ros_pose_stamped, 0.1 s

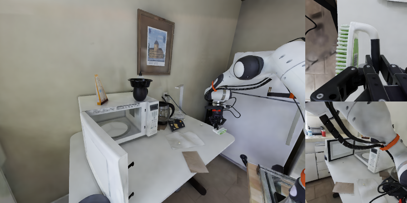R 322 -507 102, -15 37 -92, 91 -31 -27, 18. Camera 257 463 553, 58 -76 -29, -79 -61 4
pose: {position: {x: 0.3220, y: -0.5066, z: 0.1015}, orientation: {x: -0.807, y: -0.555, z: -0.041, w: 0.198}}
gripper: {position: 0.0177}

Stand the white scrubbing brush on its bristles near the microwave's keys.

pose: {position: {x: 0.3235, y: -0.5049, z: 0.1022}, orientation: {x: -0.807, y: -0.554, z: -0.043, w: 0.199}}
gripper: {position: 0.0003}
